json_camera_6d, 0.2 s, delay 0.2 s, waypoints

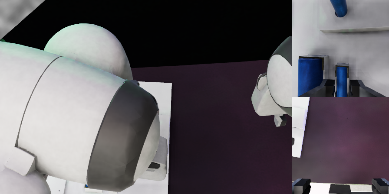R 272 33 818, 1 64 77, 99 -9 7, 78. L -67 173 1054, -19 59 78, 98 16 12, 19. Camera 968, 0 -62 -79
{"right": {"position": [0.272, 0.033, 0.818], "rotation": [-0.119, -0.759, 0.640, 0.993, -0.095, 0.072], "gripper": 0.078}, "left": {"position": [-0.067, 0.173, 1.054], "rotation": [0.057, -0.789, 0.611, 0.980, 0.161, 0.118], "gripper": 0.019}}

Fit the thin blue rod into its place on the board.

{"right": {"position": [0.272, 0.033, 0.818], "rotation": [-0.119, -0.759, 0.640, 0.993, -0.095, 0.072], "gripper": 0.078}, "left": {"position": [-0.067, 0.171, 1.050], "rotation": [0.056, -0.788, 0.613, 0.979, 0.163, 0.119], "gripper": 0.000}}
